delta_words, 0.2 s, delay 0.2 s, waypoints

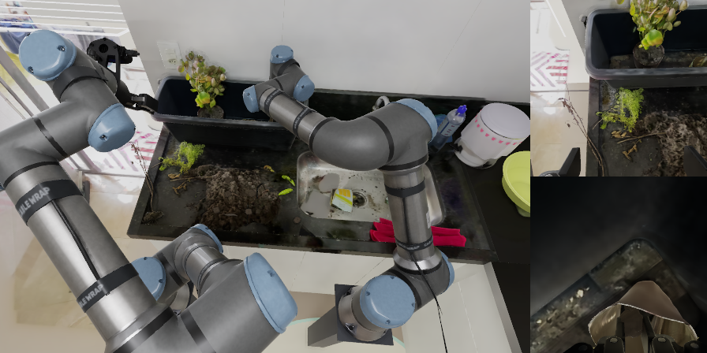R 62 901 850, 0 100 0, 75 0 -66, 18. L -323 550 555, 2 86 50, 100 3 -9, 87. Camera 993, 1 84 54, 100 -1 0

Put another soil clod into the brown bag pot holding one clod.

R up 3 away 1 ccw 1 close 10 L open 1
